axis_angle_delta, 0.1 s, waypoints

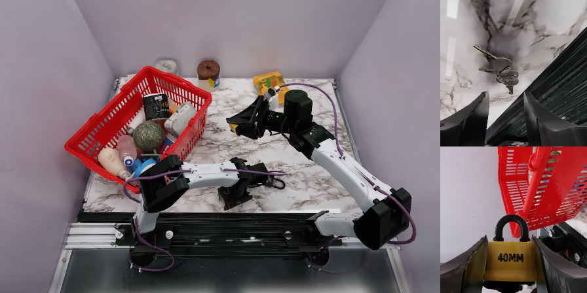R 279 -10 319, 40 89 -24, 1 -27 -96, 47. L 114 10 25, -4 0 -100, -90 -43 4, 37. Camera -147 38 932, 49 -1 -87, 0 -100 1

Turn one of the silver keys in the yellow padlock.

right position: 0.0 0.0 0.1; rotation: -0.05 -0.92 0.39 0.3; gripper: 0.0
left position: 0.0 -0.4 -0.5; rotation: -0.51 -0.84 -0.19 1.7; gripper: 3.6
